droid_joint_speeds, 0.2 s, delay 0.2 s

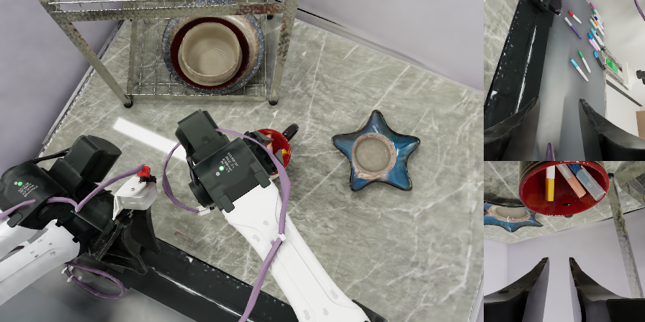R joints 58 123 122 -83 24 -95, 311 22 208, 41 -10 -91, 43 90 10, 24. L joints -13 44 37 -69 74 25, 45 134 209, -15 -95 -27, -67 -10 73, 45. Camera 153 -3 777, 20 11 -97, 43 -90 -1

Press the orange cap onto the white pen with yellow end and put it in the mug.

done
